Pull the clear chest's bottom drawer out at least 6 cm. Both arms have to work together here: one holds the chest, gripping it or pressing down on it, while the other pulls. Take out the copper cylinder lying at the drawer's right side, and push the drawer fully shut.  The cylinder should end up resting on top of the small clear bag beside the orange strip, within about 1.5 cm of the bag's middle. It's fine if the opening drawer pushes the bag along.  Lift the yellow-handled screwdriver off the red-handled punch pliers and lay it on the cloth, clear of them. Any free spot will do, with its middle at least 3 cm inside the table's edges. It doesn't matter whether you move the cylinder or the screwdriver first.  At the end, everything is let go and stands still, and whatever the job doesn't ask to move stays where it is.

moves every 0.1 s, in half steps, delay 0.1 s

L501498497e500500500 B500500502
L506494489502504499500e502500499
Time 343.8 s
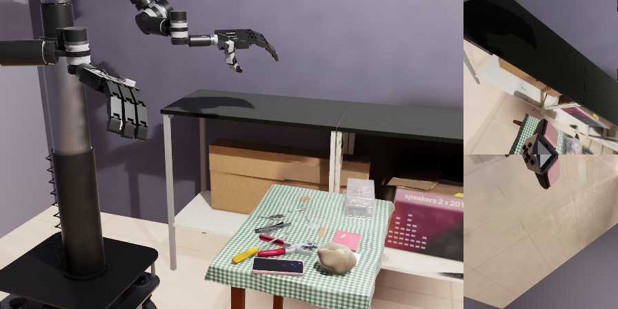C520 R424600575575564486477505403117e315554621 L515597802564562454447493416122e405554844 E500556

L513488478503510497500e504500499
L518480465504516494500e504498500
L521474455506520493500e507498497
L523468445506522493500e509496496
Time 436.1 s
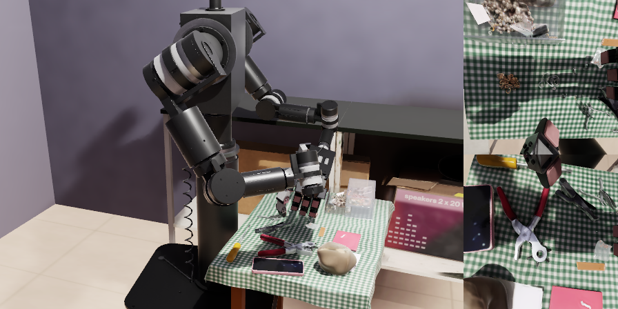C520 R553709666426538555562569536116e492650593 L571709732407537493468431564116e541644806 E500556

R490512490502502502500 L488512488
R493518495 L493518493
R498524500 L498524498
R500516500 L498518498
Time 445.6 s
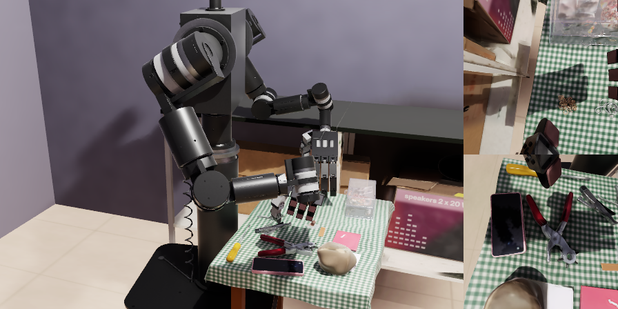C520 R547705648426537556562570536117e484648581 L590704764422563492444437553117e536649825 E500556

L498500500
hold
hold
hold
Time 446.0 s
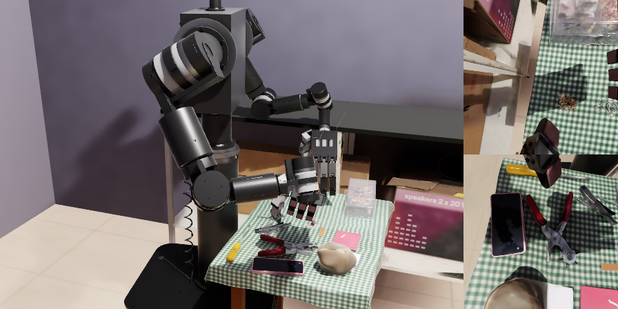C520 R547705648426537556562570536117e484648581 L589704764423563492444437553117e536649825 E500556

hold
hold
hold
hold
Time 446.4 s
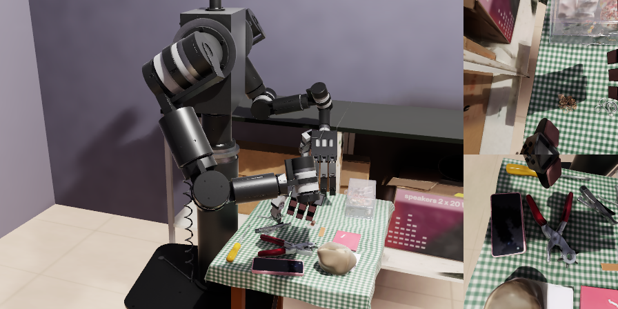C520 R547705648426537556562570536117e484648581 L589704764423563492444437553117e536649825 E500556

hold
hold
hold
hold
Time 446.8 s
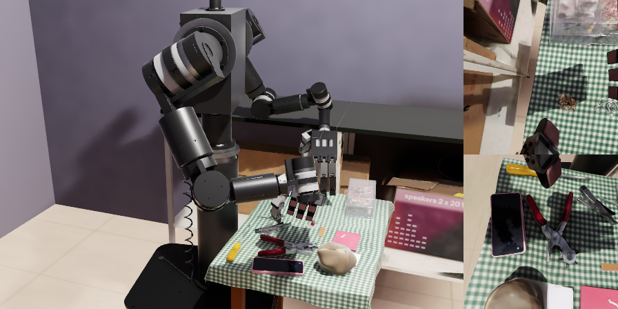C520 R547705648426537556562570536117e484648581 L589704764423563492444437553117e536649825 E500556

hold
hold
hold
hold
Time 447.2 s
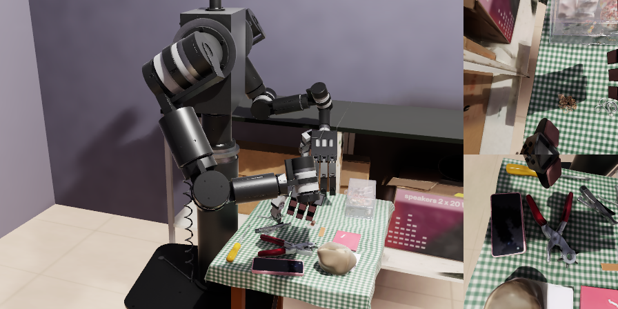C520 R547705648426537556562570536117e484648581 L589704764423563492444437553117e536649825 E500556

done
